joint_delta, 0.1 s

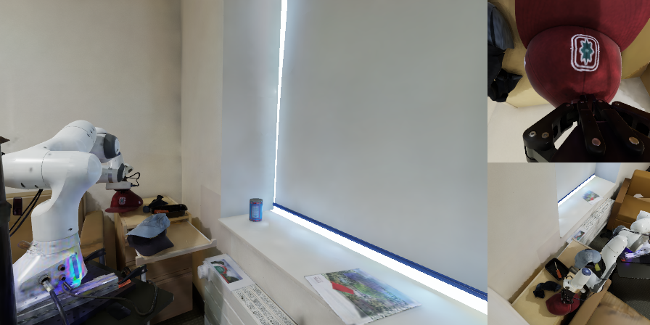R joints 41 67 2 -62 0 166 -3, 678 602 120, 44 40 -80, -67 74 0, 11. Camera -386 -825 539, 88 46 -12, 46 -89 3

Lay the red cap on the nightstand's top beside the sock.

R502549499556499524501489
